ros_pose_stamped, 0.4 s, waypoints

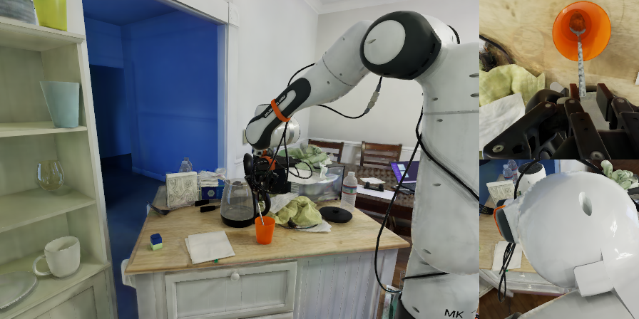R 521 -219 163, 5 -5 -100, 58 81 -1, 24. Camera 93 556 512, 55 -80 -23, -82 -57 2
pose: {position: {x: 0.5212, y: -0.2192, z: 0.1628}, orientation: {x: 0.305, y: 0.952, z: -0.017, w: 0.032}}
gripper: {position: 0.0242}

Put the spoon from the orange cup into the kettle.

pose: {position: {x: 0.5324, y: -0.2234, z: 0.1155}, orientation: {x: 0.302, y: 0.953, z: -0.010, w: 0.040}}
gripper: {position: 0.0239}
